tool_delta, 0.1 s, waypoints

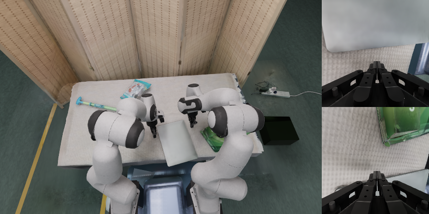R 198 1199 576, 5 92 -39, 26 -39 -88, 1. L -71 1204 501, 11 90 -43, 23 -44 -87, 1. Camera 1254, -2 85 52, 100 2 0

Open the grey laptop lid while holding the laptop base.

R498488521499499499499 L502491509502500499499
